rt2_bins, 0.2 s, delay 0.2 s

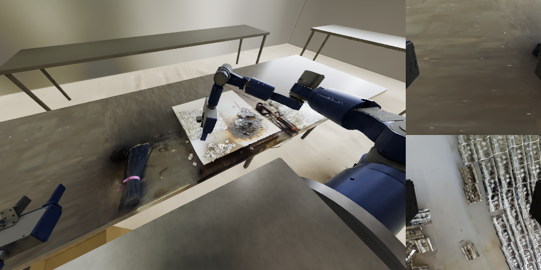R 533 -227 69, 9 19 -98, 91 -42 0, 85. L 450 398 135, 93 0 -36, -1 -100 -1, 86. Base. Head -25 50. Camera 114 -28 594, 58 -28 -76, -42 -91 0

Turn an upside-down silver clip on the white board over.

0 123 122 132 141 121 106 0 128 128 128 128 128 128 0 128 128 128 128 128
